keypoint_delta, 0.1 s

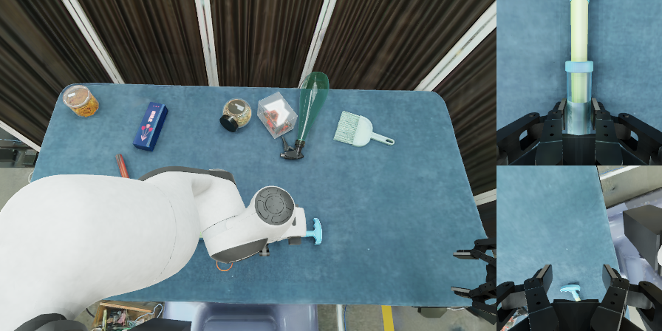R 440 581 6, -24 97 9, -33 0 -94, 60. L 54 785 111, 0 100 0, 1 0 -100, 26. Camera 813, 2 93 37, 100 -2 0

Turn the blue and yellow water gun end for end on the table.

R500500500502500504498500496 L501499500500500466499500534
